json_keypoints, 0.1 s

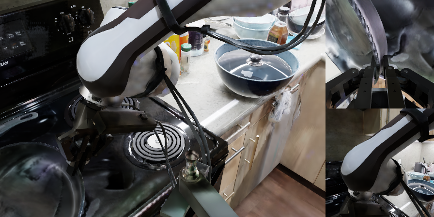R 532 455 157, -3 50 -87, 8 -86 -50, 14. Camera 82 571 667, 61 -48 -63, -62 -79 0
{"arm": {"points": [535.5, 395.8, 261.5, 530.6, 469.9, 165.8, 533.5, 440.9, 149.1]}}

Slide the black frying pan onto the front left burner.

{"arm": {"points": [547.7, 441.2, 247.9, 533.9, 509.1, 149.4, 536.9, 492.1, 139.3]}}
